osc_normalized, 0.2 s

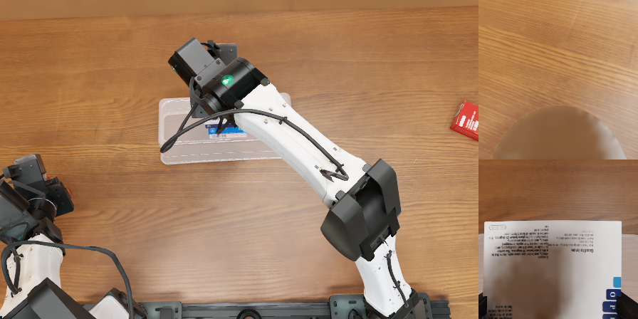R 414 51 179, 46 3 -89, 4 -100 -1, 75. L 276 426 81, 69 22 -69, 31 -95 0, 28. Camera 30 31 907, 33 -1 -94, -3 -100 0

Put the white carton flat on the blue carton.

[0.000, -0.005, -0.056, 0.002, 0.003, -0.003, -0.51, 0.000, 0.000, 0.000, 0.000, 0.000, 0.000, 0.48]
